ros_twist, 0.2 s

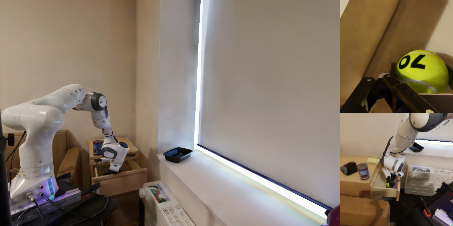R 536 157 -175, -4 42 -91, 97 -19 -13, 66. Camera -374 -823 518, 88 45 -12, 46 -89 2

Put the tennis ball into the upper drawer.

twist: {linear: {x: 0.000, y: 0.000, z: 0.000}, angular: {x: 0.00, y: 0.01, z: 0.02}}
gripper: {position: 0.026}
